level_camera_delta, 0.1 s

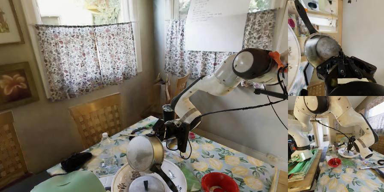R -5 422 626, -62 -30 -73, 20 -95 22, 8. Camera 707, -2 36 93, 100 6 0

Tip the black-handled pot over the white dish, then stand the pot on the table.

R501499503498501501493
